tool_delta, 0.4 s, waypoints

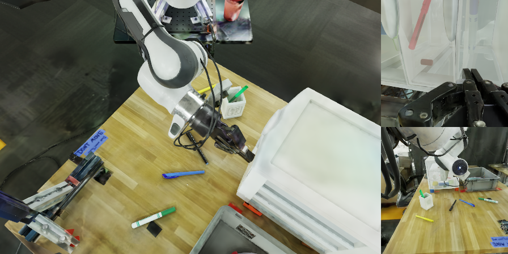R 152 670 263, 78 25 -58, 20 -97 -15, 0. Camera 906, 1 89 46, 100 -1 0

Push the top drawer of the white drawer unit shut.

R497510501499500500501
